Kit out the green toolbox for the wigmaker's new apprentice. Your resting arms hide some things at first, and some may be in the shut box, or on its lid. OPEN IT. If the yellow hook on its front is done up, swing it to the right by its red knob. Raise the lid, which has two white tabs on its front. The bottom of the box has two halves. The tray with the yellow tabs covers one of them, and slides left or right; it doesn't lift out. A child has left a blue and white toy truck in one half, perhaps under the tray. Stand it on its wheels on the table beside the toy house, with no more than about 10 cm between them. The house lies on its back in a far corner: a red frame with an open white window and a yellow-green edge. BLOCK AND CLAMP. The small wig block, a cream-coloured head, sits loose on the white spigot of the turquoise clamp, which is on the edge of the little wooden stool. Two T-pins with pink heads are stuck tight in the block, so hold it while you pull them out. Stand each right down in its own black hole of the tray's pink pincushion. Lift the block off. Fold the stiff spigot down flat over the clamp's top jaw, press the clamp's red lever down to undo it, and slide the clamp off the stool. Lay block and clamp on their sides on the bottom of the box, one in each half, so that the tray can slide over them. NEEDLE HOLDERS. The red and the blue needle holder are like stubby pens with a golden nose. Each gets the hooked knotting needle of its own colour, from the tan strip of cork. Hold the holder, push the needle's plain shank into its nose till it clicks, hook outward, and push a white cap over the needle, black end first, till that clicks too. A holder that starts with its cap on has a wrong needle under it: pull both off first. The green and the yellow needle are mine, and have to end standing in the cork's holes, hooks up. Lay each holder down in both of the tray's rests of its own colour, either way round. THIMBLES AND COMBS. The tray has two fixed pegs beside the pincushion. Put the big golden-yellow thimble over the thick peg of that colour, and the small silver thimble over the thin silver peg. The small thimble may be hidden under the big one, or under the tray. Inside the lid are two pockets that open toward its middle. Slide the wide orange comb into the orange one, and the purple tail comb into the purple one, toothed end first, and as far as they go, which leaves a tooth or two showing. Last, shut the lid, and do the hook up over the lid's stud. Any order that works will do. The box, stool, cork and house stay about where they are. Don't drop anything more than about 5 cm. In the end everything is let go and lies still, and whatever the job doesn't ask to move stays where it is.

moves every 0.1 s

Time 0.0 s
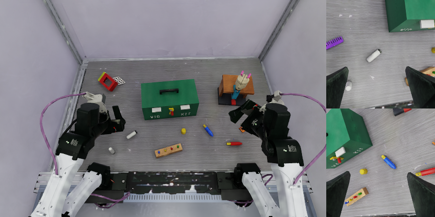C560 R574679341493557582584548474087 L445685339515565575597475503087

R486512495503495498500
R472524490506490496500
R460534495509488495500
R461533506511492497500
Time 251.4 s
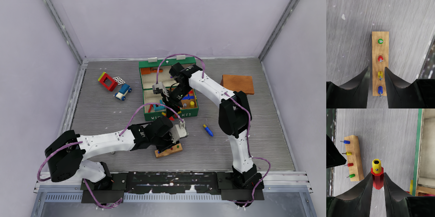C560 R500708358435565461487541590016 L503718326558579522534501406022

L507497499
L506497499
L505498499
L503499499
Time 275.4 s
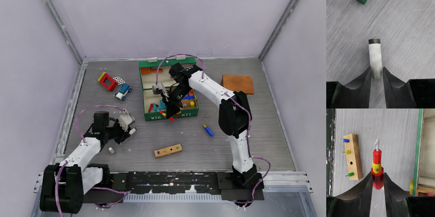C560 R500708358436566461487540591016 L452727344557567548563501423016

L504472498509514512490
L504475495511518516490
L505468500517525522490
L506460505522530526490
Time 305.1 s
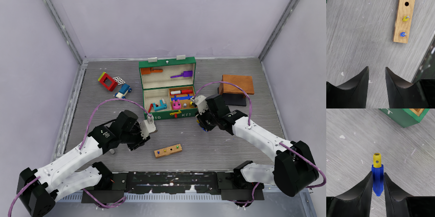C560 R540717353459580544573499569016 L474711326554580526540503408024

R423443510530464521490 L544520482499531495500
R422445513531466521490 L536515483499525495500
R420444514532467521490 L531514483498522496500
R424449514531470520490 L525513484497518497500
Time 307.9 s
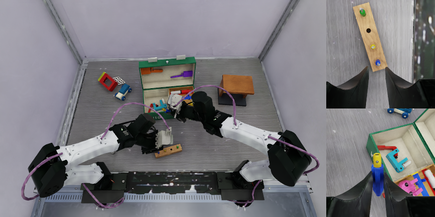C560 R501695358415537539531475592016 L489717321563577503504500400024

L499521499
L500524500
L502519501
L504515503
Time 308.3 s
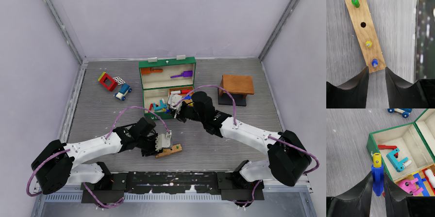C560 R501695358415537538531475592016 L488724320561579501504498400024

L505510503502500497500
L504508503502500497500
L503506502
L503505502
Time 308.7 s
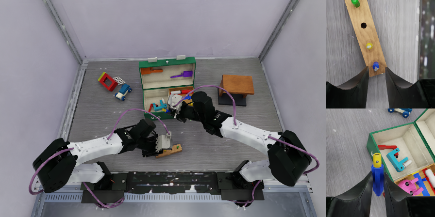C560 R501695358415537538531475592016 L488727320563578502504500400024

L503503501
L502503501
L501502500
L500502500
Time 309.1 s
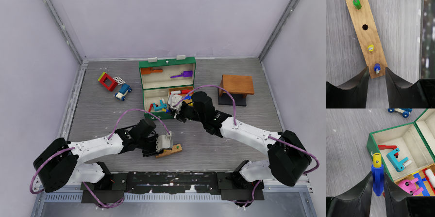C560 R501695358415537538531475592016 L489727320563578502504500400024

L500502499
L500502499
L500502499
hold
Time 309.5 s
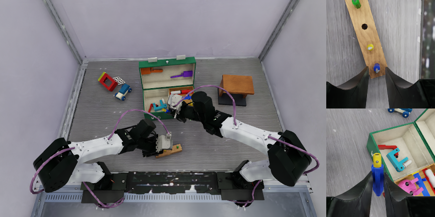C560 R501695358415537538531475592016 L489727320563577502503500400024

hold
hold
L501500499500500500476
L500500499500500500476
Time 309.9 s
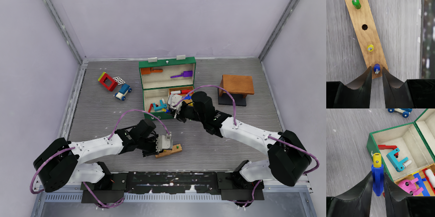C560 R501695358415537538531475592016 L489728320563577502503500400012

L500500500500500500486
L500500501500499501493
L500500500500500500493
L500500500500500500493
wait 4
L500496500
L500492500
L500486500
L500480500
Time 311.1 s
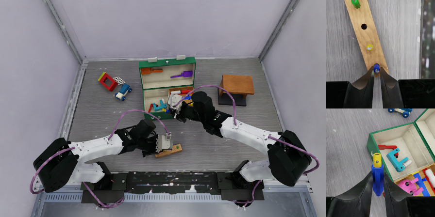C560 R501695358415537538531475592016 L488727320563577502503500400008

L500473501
L501469502
L501474502
L501481501
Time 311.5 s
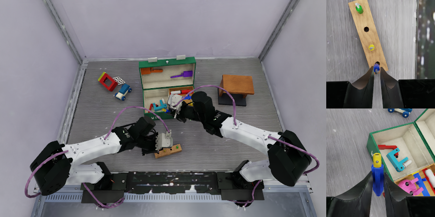C560 R501695358415537538531475592016 L488722320563577502503500400008

L501488500
L501490501
L503489503
L503488503
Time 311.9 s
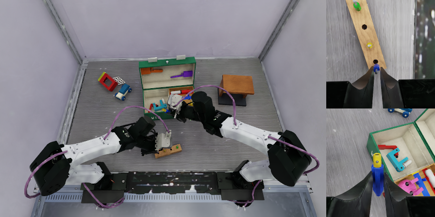C560 R501695358415537538531475592016 L488722320562578501503499400008

L504489503
L503491502
L501496501
hold
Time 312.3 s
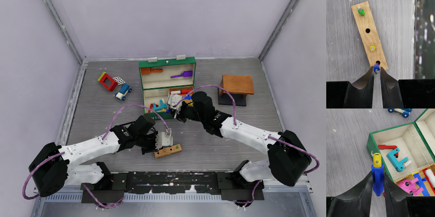C560 R501695358415537538531475592016 L489719320564577502503500400008

hold
hold
hold
L492493500497492496493
L484485499493484491493
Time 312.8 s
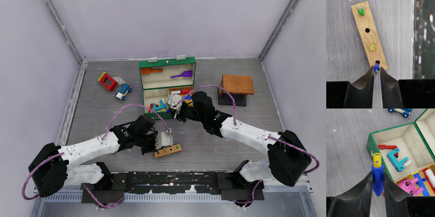C560 R501695358415537538531475592016 L488717321565576504505500400008

L479472500488473483493
L474468501482465478493
L481468508477464475493
L490468515473465473493
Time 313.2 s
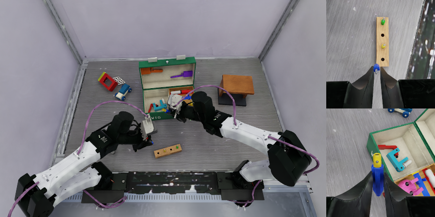C560 R501695358415537538531475592016 L482703324578558523536489407008

L500470527474470473493
L508469537476473473493
L512465547482478473493
L514460555487481474493
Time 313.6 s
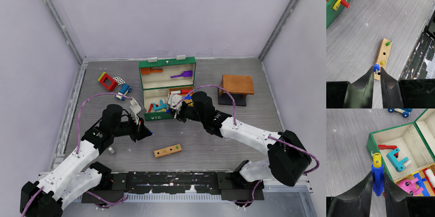C560 R501695358415537538531475592016 L482696334581547534555459427008

L512460552493486477493
L511462545497490481493
L508469532500494485493
L506474526502496488493
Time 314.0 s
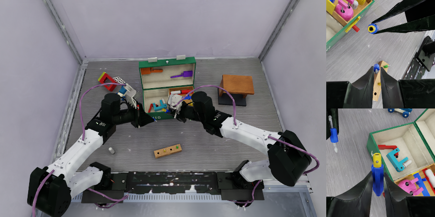C560 R501695358415537538531475592016 L484690346583538541556445438008

L504480522502497491493
L503485519501497493493
L502486518502497494493
L501487517502497494493
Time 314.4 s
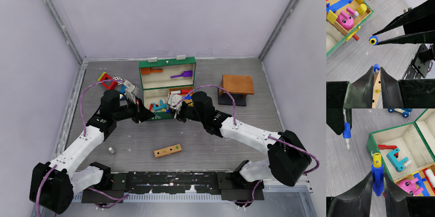C560 R501695358415537538531475592016 L485687350584535542554442440008

L501487517502497495493
L501488517502497495493
L501488518502498495493
L500489518502498495493
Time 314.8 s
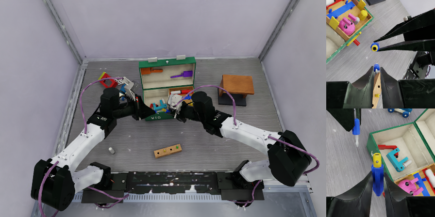C560 R501695358415537538531475592016 L485686353584533544554439441008

L499489518502498495493
L500489517502498495493
L500489514503498496493
L500490511503498497493
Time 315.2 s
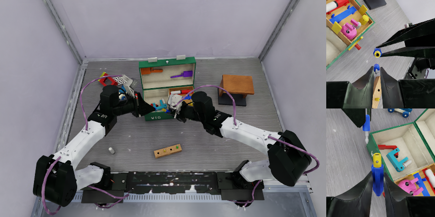C560 R501695358415537538531475592016 L485685355584531544553438443008

L500492509503499498493
L500493508503499498493
L499494508503499498493
L499495507503499498493
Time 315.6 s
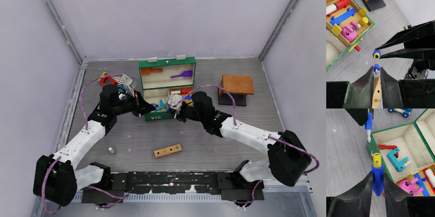C560 R501695358415537538531475592016 L485684356584530545553438442008

L499496506
L500497504
L500498502
hold
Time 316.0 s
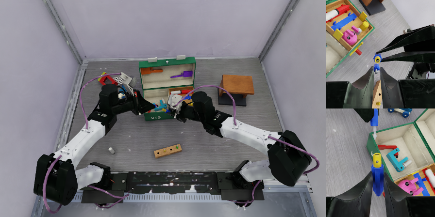C560 R501695358415537538531475592016 L485683357584528546552438441008

hold
hold
L505504500
L509506500499500499493
L511508500
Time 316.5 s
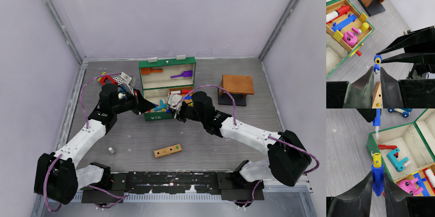C560 R501695358415537538531475592016 L486683358585527546552438441008

L510509499
L507509498
L504511499
L502512499
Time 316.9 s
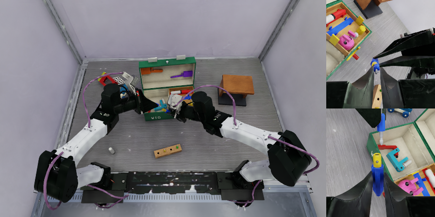C560 R501695358415537538531475592016 L488682358586525546550438440008

L501513498498498502493
L501514497497498502493
L501513497498498502493
L500513497497499502493
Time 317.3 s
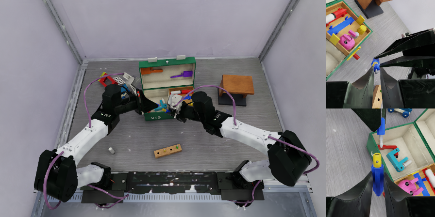C560 R501695358415537538531475592016 L488683358585526546551438441008

L499510498
L499504499
L499503499
L500503499
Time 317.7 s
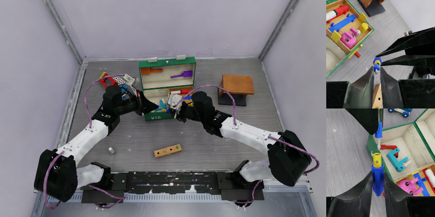C560 R501695358415537538531475592016 L488685358584527547552438442008

L500502499
hold
L502503498
L504504497
L504504497
L502502499
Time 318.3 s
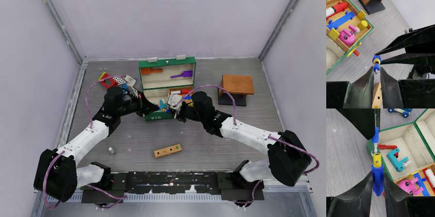C560 R501695358415537538531475592016 L489686357585528546552437442008

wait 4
L503501501
L506504500
L508506500
L509507499
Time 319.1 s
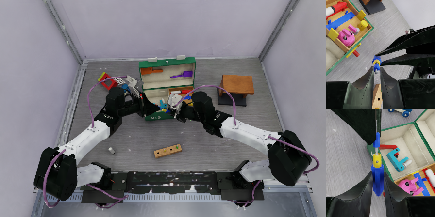C560 R501695358416537538531476592016 L491687357584527546552438442008

L509508499
L509508499
R499497500 L507506499
R498496500 L505504499
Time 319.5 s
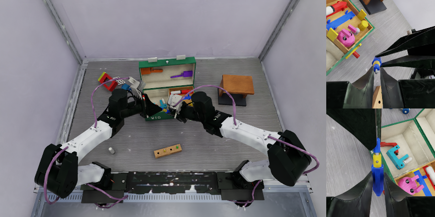C560 R502696358417539539532476592016 L492689357584527547553438442008

R498495499 L503502498
R497495499 L503502498
R497495499 L502502498
R497495499 L502502498
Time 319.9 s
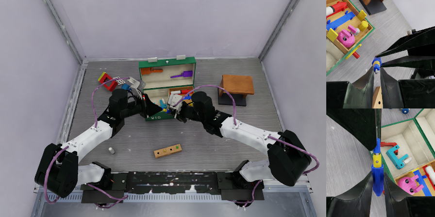C560 R502696359416539539532476592016 L493689357584527547553438442008

R497496499 L502502498
R498497499 L501501498
R498497499 L501501498
R498497499 L501501498
R498497499 L501501498
R498497499 L501501498
R499498499 L501501498
R499498499 L501501498
R499498499 L501501498
R499498499
R499497499
R499497499
R498497499 L500501499500501499514
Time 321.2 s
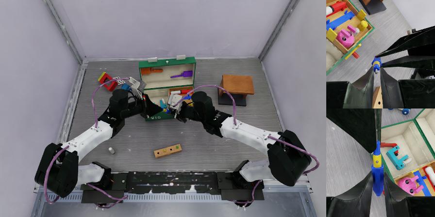C560 R502696358416539539532476592016 L493689357584527547552438442009

R498497499 L500501499500501499508
R499497500 L500500499500501499507
R503503501 L499496502
R507508502498503497490 L498493505
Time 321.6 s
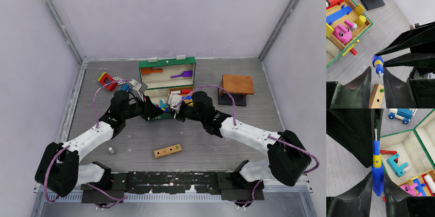C560 R500693358413534537529474592016 L494691356585528545551437442016

R507508502497503497490 L498493505
R507509502497503497490 L498493504
R507508502498503497490 L499493504
R506508501498503497490 L499494504
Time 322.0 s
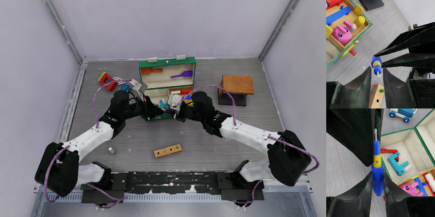C560 R500694358414535537530475592016 L494691356585528544551437442016

R504506501498502498490 L490487505
R503504501 L481479505
R502503500 L476474503
R501502500 L477470498
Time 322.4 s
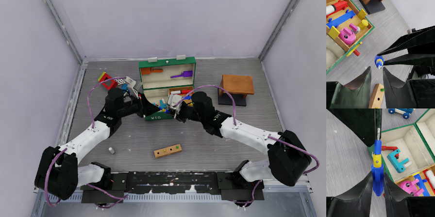C560 R501695358415537538531476592016 L489687358585526547551436443016

R501501500 L485477493
L492487487500502502500
L496495485498502503500
L496497486498501503500
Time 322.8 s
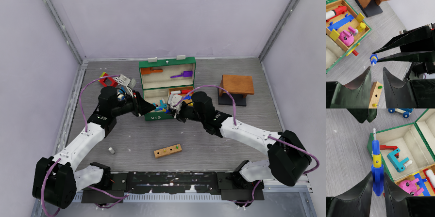C560 R501695358415537538531476592016 L485682355585525547551436442016

L496497487
L496496488
L496497488
L496498488
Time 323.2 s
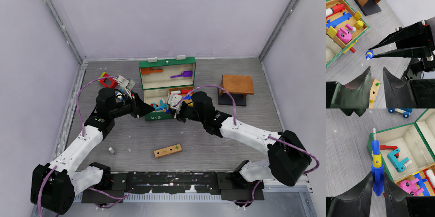C560 R501695358415537538531476592016 L484680353585525547551437442016

L495499486
L494500484499500503500
L491501480498499504500
L489502477497499504500
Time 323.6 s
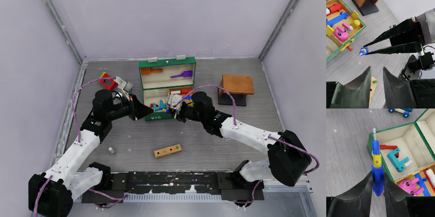C560 R501695358415537538531476592016 L483677348585524547551438441016

L483506471495497507500
L477511467493494509500
L468520465490490513500
L462528466487487517500
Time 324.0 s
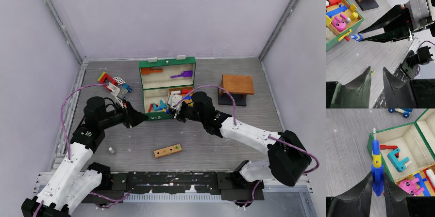C560 R501695358415537538531476592016 L477674339582527550555439443016

L456540470484484522517
L453547473482482525517
L448554476481481530513
L443558476480481533500
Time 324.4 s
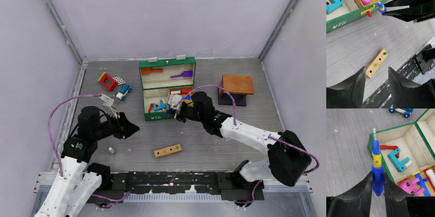C560 R501695358415537538531476592016 L466684331566548557574445460033

L435565477478482538500
L429569478477483542500
L426571478474487545500
L426572478471490546500
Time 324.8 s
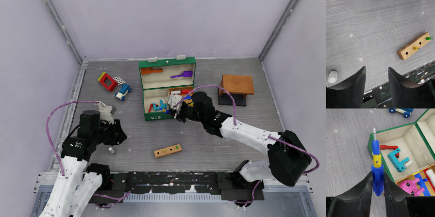C560 R501695358415537538531476592016 L450700328536576555593469483033

L435564479472494540500
L445553480476497534500
L460533482483500524500
L471521486489501518500
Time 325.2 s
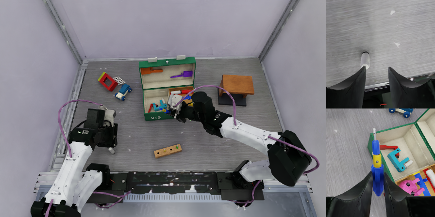C560 R501695358415537538531476592016 L438712327511591539599492491033

L480513487492501512500
L485511486493501509500
L489509487493501507500
L490509487493500506500
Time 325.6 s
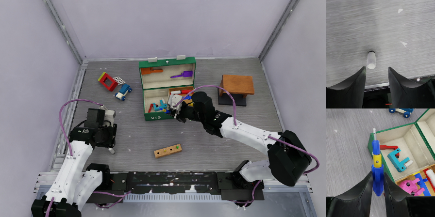C560 R501695358415537538531476592016 L436713327507592538600496491033

L491509486493500506500
L491509487493500505500
L493508487494500505500
L495506490495501503500
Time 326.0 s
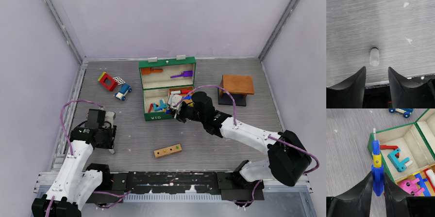C560 R501695358415537538531476592016 L434715324503594535600500491033

L497503494497500502500
L499501497
hold
hold
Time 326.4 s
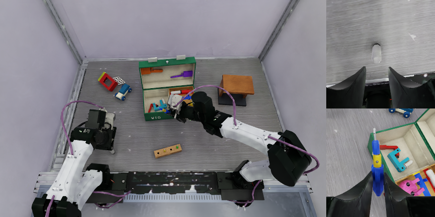C560 R501695358415537538531476592016 L433715323502595532600501491033

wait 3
L500506500500497500500
L499512500500493500500
L499518500500494500500
L500518504502495500500
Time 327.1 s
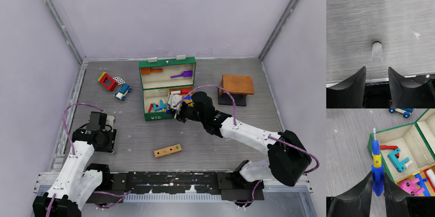C560 R501695358415537538531476592016 L433720321500596529600502494033

L501516508504496499500
L501514510505497499500
L501511510505498499500
L502509510505498499500
